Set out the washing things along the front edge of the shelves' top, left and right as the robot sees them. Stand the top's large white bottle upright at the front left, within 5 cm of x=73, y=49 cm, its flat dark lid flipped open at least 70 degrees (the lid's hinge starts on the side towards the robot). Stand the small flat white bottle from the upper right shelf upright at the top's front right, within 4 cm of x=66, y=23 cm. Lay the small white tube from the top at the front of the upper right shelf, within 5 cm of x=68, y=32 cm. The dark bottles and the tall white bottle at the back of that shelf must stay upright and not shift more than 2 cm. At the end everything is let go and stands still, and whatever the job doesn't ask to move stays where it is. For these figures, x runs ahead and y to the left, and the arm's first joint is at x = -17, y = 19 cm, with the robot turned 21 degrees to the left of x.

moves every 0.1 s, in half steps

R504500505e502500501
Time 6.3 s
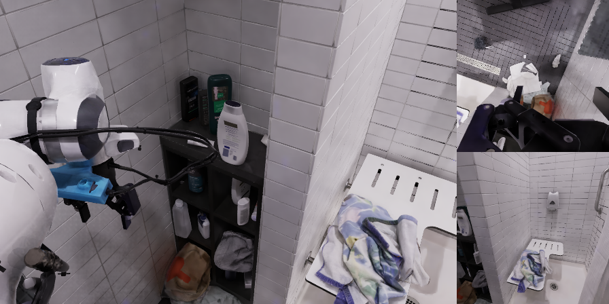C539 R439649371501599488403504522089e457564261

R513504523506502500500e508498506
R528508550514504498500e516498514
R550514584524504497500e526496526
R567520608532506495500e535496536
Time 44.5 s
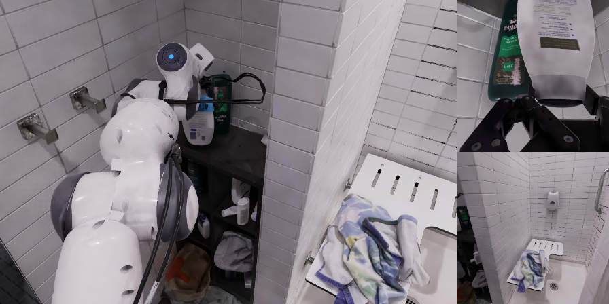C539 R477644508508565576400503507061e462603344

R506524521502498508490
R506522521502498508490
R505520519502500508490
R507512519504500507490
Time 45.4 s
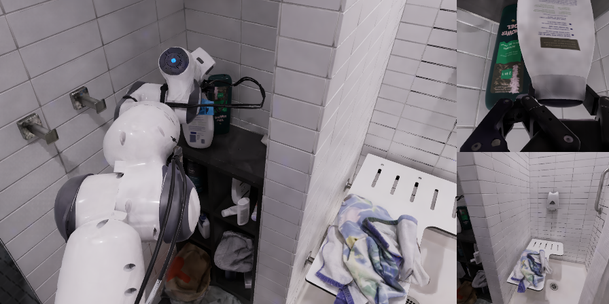C539 R477647509506565575400502507061e463605345

R507504517
R506500513
R500500508
R499500504
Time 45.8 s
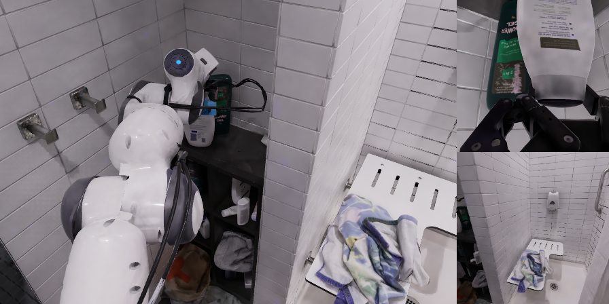C539 R478647511505564576400500507061e464608346

R496500501
R497502497
R497502497
R499502496
R499502496
R499502496
R499502496
R499502496
R499502496
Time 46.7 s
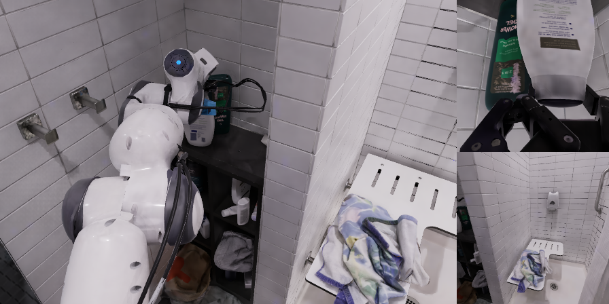C539 R478647512505564577400500507061e464609347

R499502496498500499520
R499502496498500499520
R499502496498500499520
R499500496498500501512
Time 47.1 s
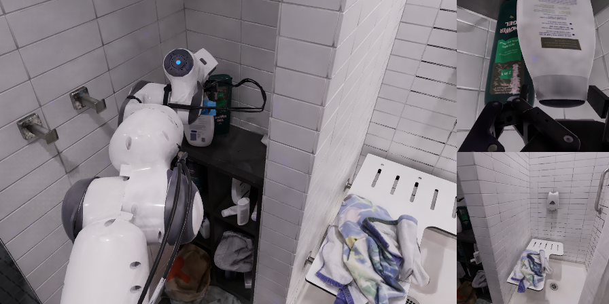C539 R477647512505564576400500507079e464609347

hold
R501498498
R501498498
R501496498
R501496498
hold
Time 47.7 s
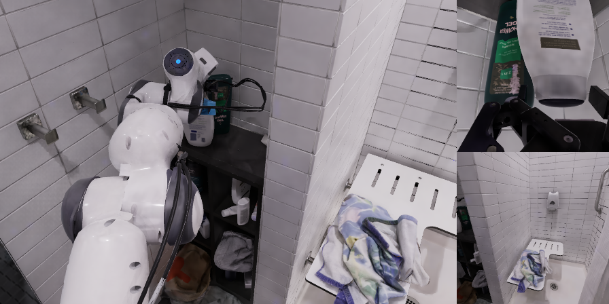C539 R477647511505565576400500507081e464608346

hold
hold
R503496495496504499500
R502488493492506500500
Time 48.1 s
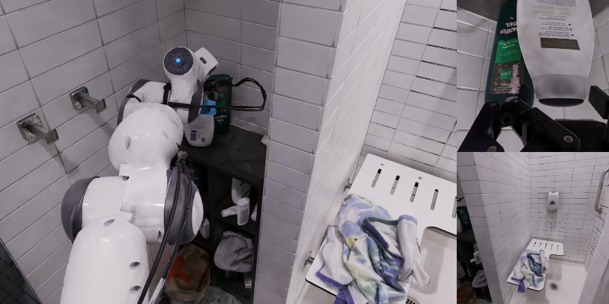C539 R477647511505566575400500507081e464608346

R503474489488512501500
R503462489486516502500
R500468494490514501500
R502478499496510499500
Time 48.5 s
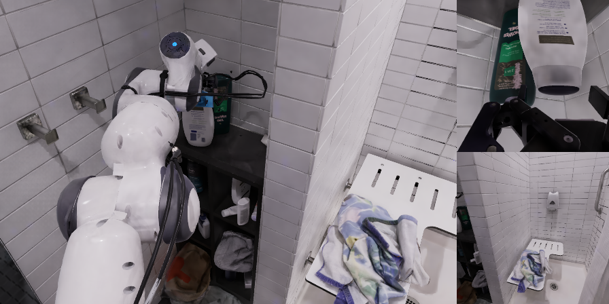C539 R477643508506571570401499510081e463607346

R504492505499508498500
R508502506499508498500
R508504508501508496500
R507502509501506496500
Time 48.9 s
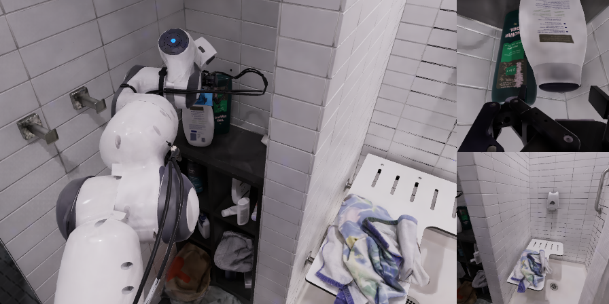C539 R478642508508572569401499512081e462607346

R503502510501506498500
R501502510
R500502508
R502502506
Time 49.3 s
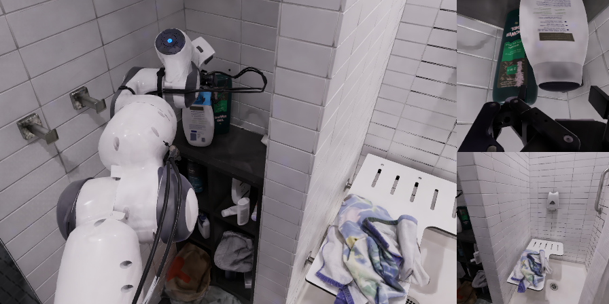C539 R478642509510571569401500514081e462608346

R501502504
hold
hold
hold
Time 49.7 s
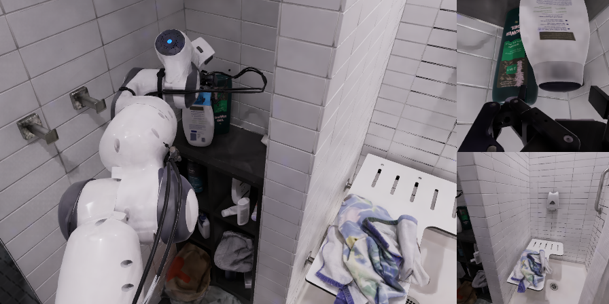C539 R478642509510571570401500514081e462609347

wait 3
R499498496
R499496496500502500500
R499496496
R496498495
R496498495
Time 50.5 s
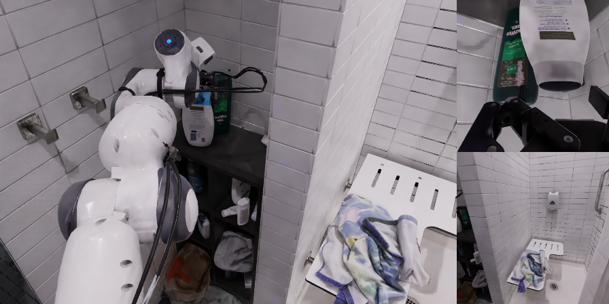C539 R478642509511571570401500515081e462609347

R496498495
R499498496
R499498496
R499498496
R499498496
R499498496
R499498496
R501498496
R501500496
R501500496
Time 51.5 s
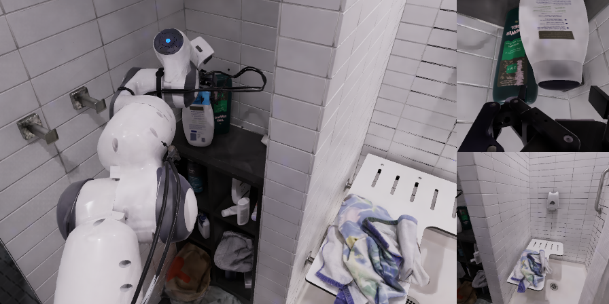C539 R478642509511571570401500515081e461609347

hold
hold
hold
hold
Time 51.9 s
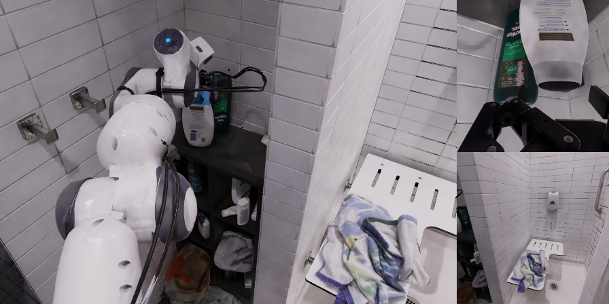C539 R478642509511571569401500515081e461608346

hold
hold
R499500502502500499460
R499500502500500500460
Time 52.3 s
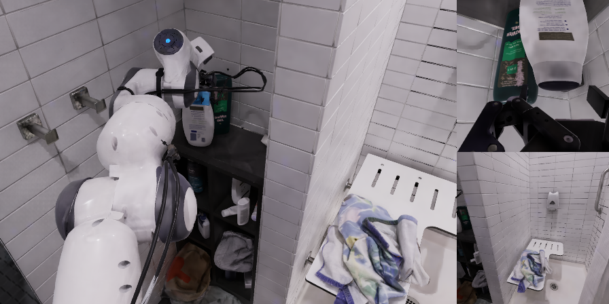C539 R477642509511571570401500515073e461608346

R499500502500500500461
R501500502500500500471
R501500502500500500481
R500506500498500501490
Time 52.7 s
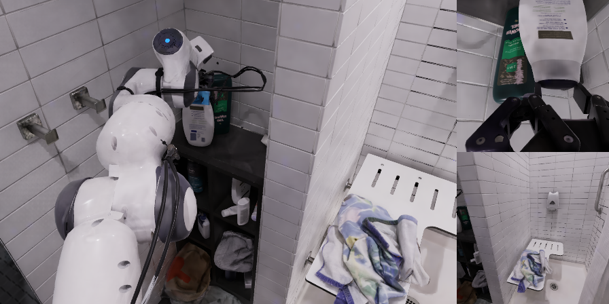C539 R477641509511571570401500515048e461608346

R500506500498500501491
R500506500498500501491
R502506499
R502506499
R502506499
R500506500
R500506500
R500506500
R500506500
R501506502
R501506502
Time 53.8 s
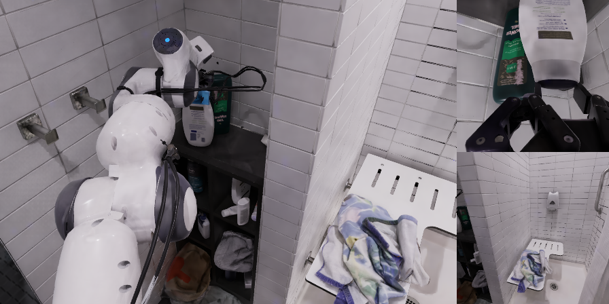C539 R477641509511571570401500515048e461608346

R501506502
R501506502
R501504502
R502504501
R502504501
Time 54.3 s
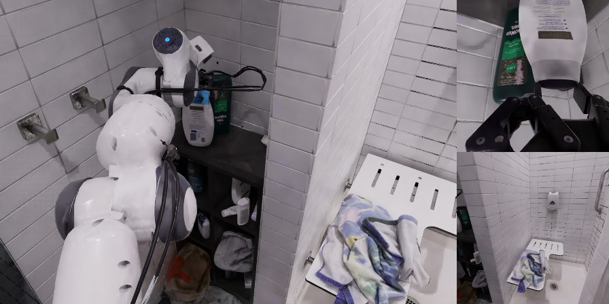C539 R477641509511571570401500515048e461608346

R502504501
R502504501
R502504499
R502500499514500498490
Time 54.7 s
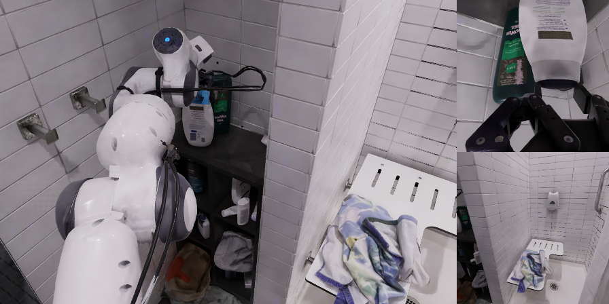C539 R477641509511571570401500515048e461608346

R501496498528500496490
R500496494540500493490
R497496482542500493490
R494498471540500493490
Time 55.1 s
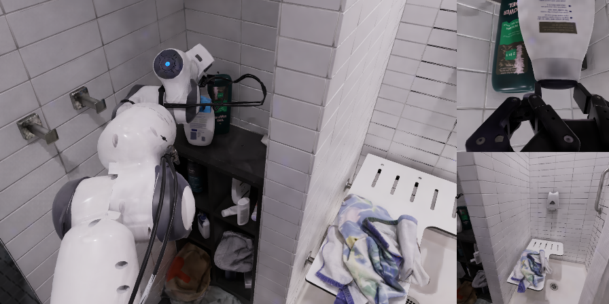C539 R478640513512554583401500515048e460606346

R492500463540500493490
R491500461540502493490
R491500461540500493490
R492500463540500493490
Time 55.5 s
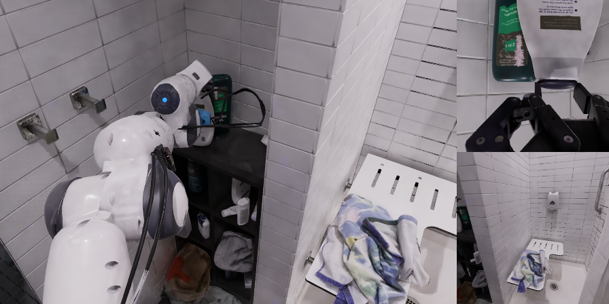C539 R478639511514534593401500515048e458606345

R493500469542500495490
R495500474544500494490
R496498478544502494490
R497500482532502497490
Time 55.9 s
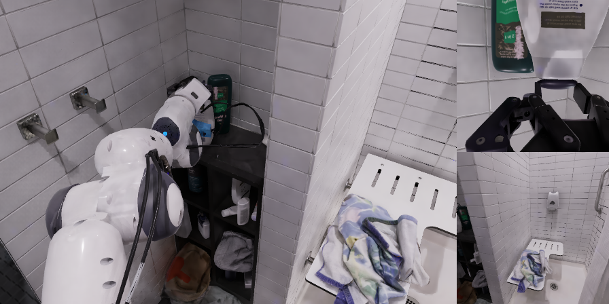C539 R477638508515513598401501515048e456610347

R496502487518502499490
R498502492508502500490
R498502494
R498504494502502501523
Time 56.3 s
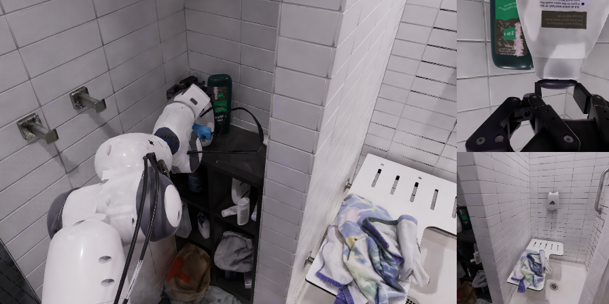C539 R477638508515508599401501515048e455613349

R500504494502502501523
R498504494502502501522
R498488494504500501512
R498468494506500500500
